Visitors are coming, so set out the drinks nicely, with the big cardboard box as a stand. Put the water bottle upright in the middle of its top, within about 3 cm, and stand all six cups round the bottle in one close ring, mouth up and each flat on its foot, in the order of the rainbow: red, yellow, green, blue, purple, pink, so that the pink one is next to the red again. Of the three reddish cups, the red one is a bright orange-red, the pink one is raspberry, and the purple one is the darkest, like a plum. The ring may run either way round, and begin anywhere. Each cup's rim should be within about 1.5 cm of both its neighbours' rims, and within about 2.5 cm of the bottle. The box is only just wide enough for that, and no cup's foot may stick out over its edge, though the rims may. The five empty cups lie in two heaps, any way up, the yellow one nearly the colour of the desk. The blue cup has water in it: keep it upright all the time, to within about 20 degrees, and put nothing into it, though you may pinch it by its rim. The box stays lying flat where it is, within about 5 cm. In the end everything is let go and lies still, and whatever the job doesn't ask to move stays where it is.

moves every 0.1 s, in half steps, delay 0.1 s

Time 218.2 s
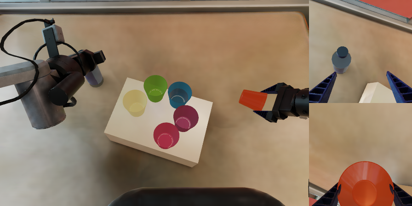C568 R600697324465587535461520410078e605624239 L448646344504563578596475514088e394580252

L464576527501524520500e494526498
L447606518501532527500e494534498
L444614507501534530500e494534495
L447606494496530529500e495530496
L465572488497520519500e497520497
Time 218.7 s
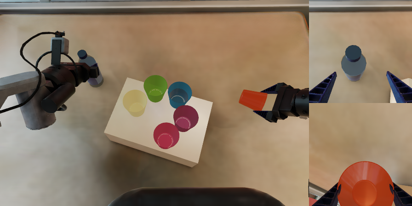C568 R600697324465587535461520410078e605624239 L438668347512564576599497487088e393585252

L483530496499508507500e498508499
L496510499
hold
hold
hold
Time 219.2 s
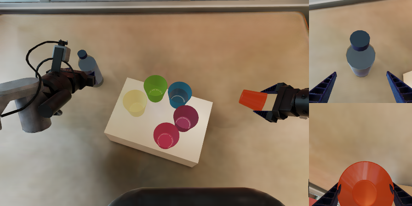C568 R600697324465587535461520410078e606624239 L436671347512564576599500484088e393587251

R497496503501498498490e501500498
R488484514507492495490e500498500
R475468526512482492490e500496503
R460450534518474489490e501492508
R445434542522468484490e501490511
R431422546526460483490e500488516
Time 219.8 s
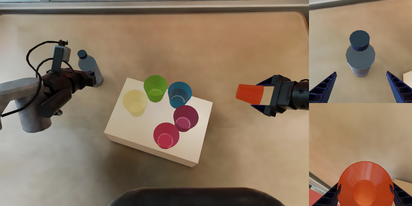C568 R590685331465585540483536408078e606622241 L436672347512564575599500484088e393587252

R415410546531454479490e498486517
R405402540534450476490e500484516
R393398526535446475490e500482518
R386394515538444472490e500480518
R378394500540442472490e500480518
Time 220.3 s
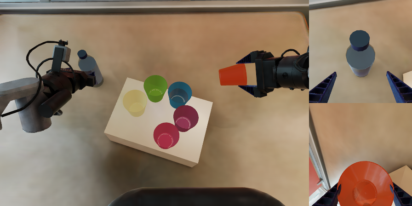C568 R564660339463579549534561429078e606618244 L436672347512564575599500484088e393587252

R373396485542440470490e498480517
R374404468542440470490e498480517
R377410452543442471490e500480516
R385422440543444471490e501480514
R390432429540444472490e500480516
